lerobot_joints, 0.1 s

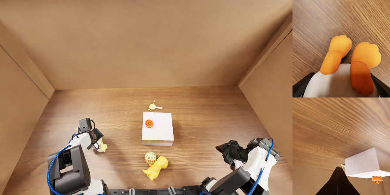R joints -56 71 49 -67 -36 90, 186 -350 138, 49 33 -81, -56 83 0, 0. L joints 19 91 42 -17 -3 -27, 308 361 31, 36 17 -92, 69 -71 14, 67. Camera -41 42 873, 62 -2 -78, -4 -100 0
{"right_j1.pos": -56.4, "right_j2.pos": 70.8, "right_j3.pos": 49.1, "right_j4.pos": -67.4, "right_j5.pos": -35.8, "right_j6.pos": 89.5, "right_grip.pos": 0, "left_j1.pos": 18.7, "left_j2.pos": 91.3, "left_j3.pos": 42.2, "left_j4.pos": -17.5, "left_j5.pos": -2.9, "left_j6.pos": -27.2, "left_grip.pos": 71}

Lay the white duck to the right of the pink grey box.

{"right_j1.pos": -56.4, "right_j2.pos": 70.8, "right_j3.pos": 49.1, "right_j4.pos": -67.4, "right_j5.pos": -35.8, "right_j6.pos": 89.5, "right_grip.pos": 0, "left_j1.pos": 18.6, "left_j2.pos": 88.6, "left_j3.pos": 44.8, "left_j4.pos": -22.7, "left_j5.pos": -3.0, "left_j6.pos": -27.3, "left_grip.pos": 65}
